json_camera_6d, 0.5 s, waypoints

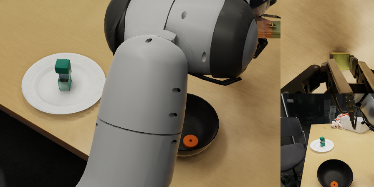R 265 -79 1134, -2 77 63, -100 -5 3, 31. Camera 856, 0 -64 -77
{"arm": {"position": [0.265, -0.079, 1.134], "rotation": [-0.052, 0.632, -0.774, -0.999, -0.046, 0.029], "gripper": 0.031}}

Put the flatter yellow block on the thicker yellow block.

{"arm": {"position": [0.265, -0.080, 1.135], "rotation": [-0.060, 0.628, -0.776, -0.998, -0.047, 0.039], "gripper": 0.049}}
